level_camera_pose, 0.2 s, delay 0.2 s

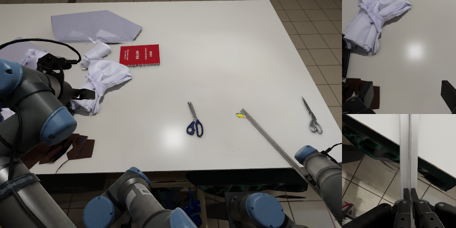R 686 922 159, -2 100 7, 84 -2 54, 4. L -333 534 372, 0 88 47, 100 -1 2, 88. Camera 949, 0 87 49, 100 0 0
R671731290498600507584498554004 L417634343500588547600499502088

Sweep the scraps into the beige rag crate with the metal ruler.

R667730287497600507582498557000
